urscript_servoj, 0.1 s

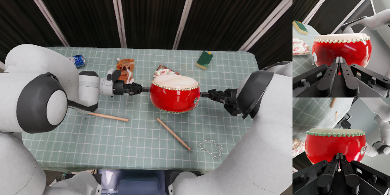R joints -17 38 -27 -118 63 63 16, 413 -324 160, 7 100 0, -69 5 72, 1. L joints -7 30 1 -130 -92 91 71, 446 -47 142, -7 -100 -2, -70 3 71, 1. Camera 128 -42 855, 36 -1 -93, 0 -100 1
servoj([-0.2897, 0.6588, -0.4684, -2.0673, 1.1075, 1.0933, 0.2837]) # right
rq_move(251) # right
servoj([-0.1146, 0.5292, 0.0135, -2.2745, -1.6013, 1.5914, 1.2306]) # left
rq_move(252) # left

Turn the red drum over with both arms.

servoj([-0.2196, 0.6348, -0.4382, -2.1130, 1.1254, 1.0667, 0.5108]) # right
rq_move(255) # right
servoj([-0.1122, 0.4722, -0.0075, -2.3245, -1.6027, 1.5465, 1.0068]) # left
rq_move(254) # left
